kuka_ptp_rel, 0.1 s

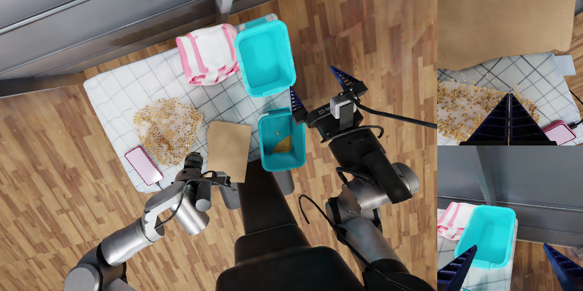R joints -10 -8 -6 -139 -15 87 -93, 434 -220 217, 80 13 -58, 16 -99 1, 103. L joints -53 58 -70 -122 58 79 131, 260 168 51, -1 -2 -100, -87 49 0, 4. Camera 548 -12 811, -33 10 -94, -31 -95 1

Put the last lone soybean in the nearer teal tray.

L: PTP_REL {A1 -1.14, A2 -1.58, A3 1.04, A4 0.01, A5 1.32, A6 1.10, A7 -1.97}
L: GRIP(0.0)
